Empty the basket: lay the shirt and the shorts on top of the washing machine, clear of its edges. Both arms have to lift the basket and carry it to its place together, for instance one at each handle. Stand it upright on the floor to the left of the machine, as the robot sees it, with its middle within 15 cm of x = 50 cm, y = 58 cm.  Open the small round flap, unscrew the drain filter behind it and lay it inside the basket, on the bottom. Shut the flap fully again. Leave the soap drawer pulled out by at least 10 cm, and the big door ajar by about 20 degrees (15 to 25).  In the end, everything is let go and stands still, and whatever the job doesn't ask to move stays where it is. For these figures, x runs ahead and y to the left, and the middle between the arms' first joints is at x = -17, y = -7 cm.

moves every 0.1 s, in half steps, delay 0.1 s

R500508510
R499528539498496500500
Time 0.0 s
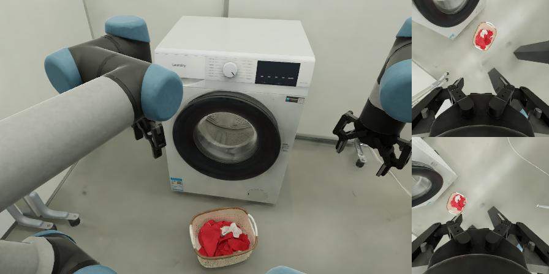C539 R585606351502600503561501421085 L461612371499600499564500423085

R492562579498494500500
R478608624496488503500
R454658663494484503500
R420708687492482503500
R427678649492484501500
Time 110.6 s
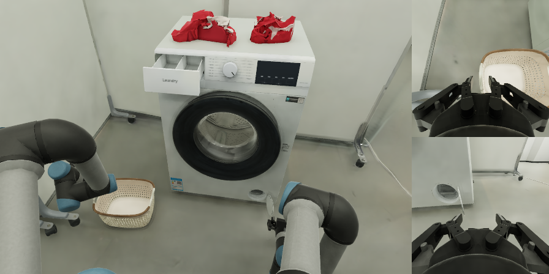C539 R593780426524546586596500473085 L358750453504590544600500492040

R501494504
R500496502
hold
hold
hold
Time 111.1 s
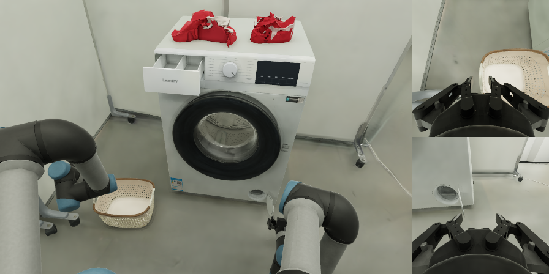C539 R593779426524545586596500473085 L358750453504590544600500492040

hold
R508504499496500501500
R526506497491494497500
R556510494483488497500
R587510486475478496500
R615508475471470497500
R635500459471462499500
R646486443476458502500
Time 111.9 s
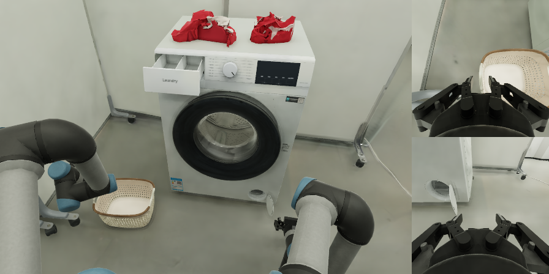C539 R602780425519553583598496481085 L358750453504590544600500492040

R648472431483458505500
R642456421491460508500
R628446420500466510500
R607444428506472509500
R579452443508480509500
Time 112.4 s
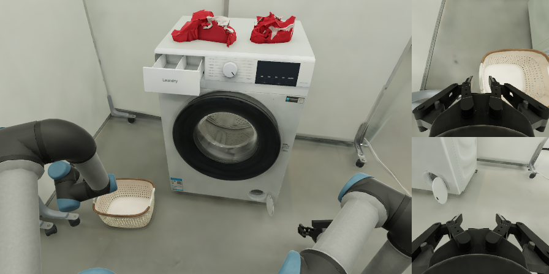C539 R624776415500560580600497502085 L358750453504590544600500492040

R552466460507488505500
R528480477505494503500
R514490487
R507496495
R504498497
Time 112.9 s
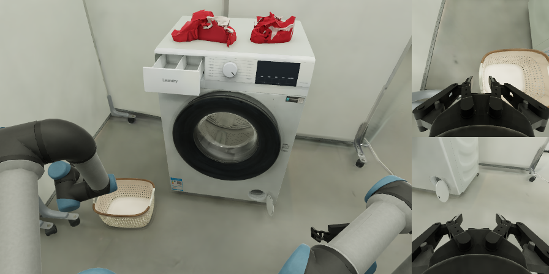C539 R631771409493557582600499508085 L358750453504590544600500492040

hold
hold
L507496503496500503500
L528484509485496505500
L562464515470492512500
L597436517455488520500
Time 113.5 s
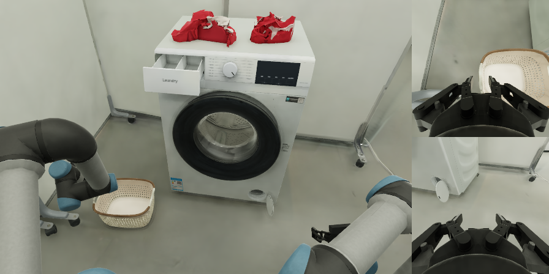C539 R632770409493557582600500509085 L359750454504590543600500492040

L628404509443486533500
L648372498437486546500
L656346484437488556500
L648332473444492561500
L628338469454496559500
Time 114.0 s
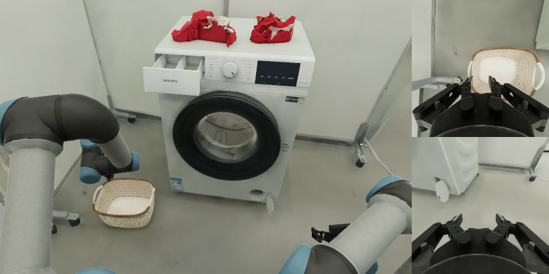C539 R632770409493557582600500509085 L378736455485598514599516497040

L597366472468500548500
L564406480480502534500
L538442487489502520500
L519470493494502511500
L509486496497500507500
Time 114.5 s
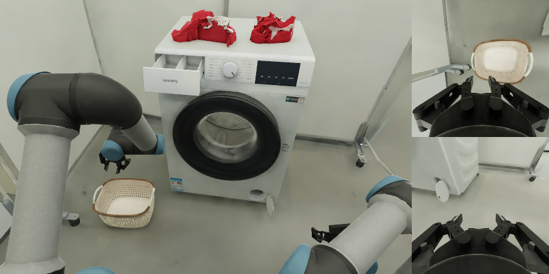C539 R632770409493557582600500508085 L391718451463593498593537493040

L506492499
L504496499
hold
hold
hold
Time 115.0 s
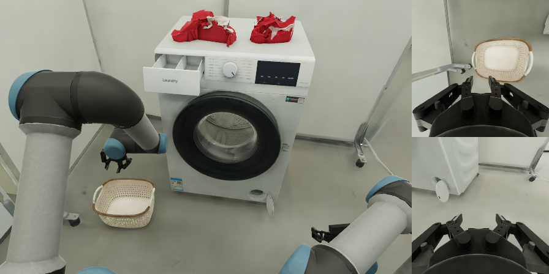C539 R632770409493557582600500508085 L392716451460592497592539493040

hold
L510510498498502502500
L539536489490502514500
L579572474481504530500
L624610455473510552500
L664636442471520576500
L697644434475534596500
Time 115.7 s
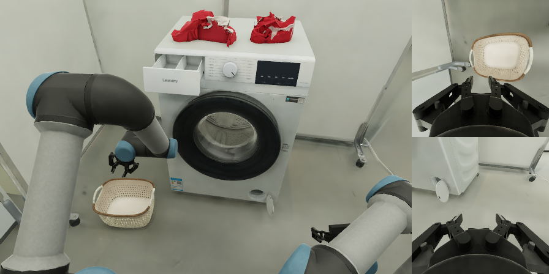C539 R632770409493557582600500508085 L400723448451587492587548489040

L659612447482532580500
L674604450494546589500
L689594456505564593500
L716594457513582597500
L735592460521598594500
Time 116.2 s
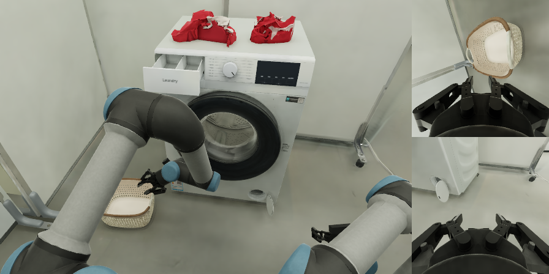C539 R632770409493557582600500508085 L427740440416554499552580470040

L684570471518580568500
L678566472520582555500
L656558474518574542500
L628550477514560530500
L588538482508544521500
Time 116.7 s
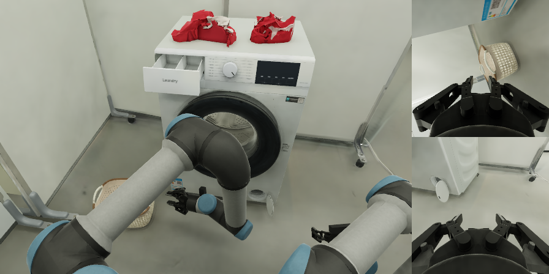C539 R632770409493557582600500508085 L454750436410521538508594466040

L553526488504526511500
L527516491501514506500
L511512496501506504500
L503508495
L499508496
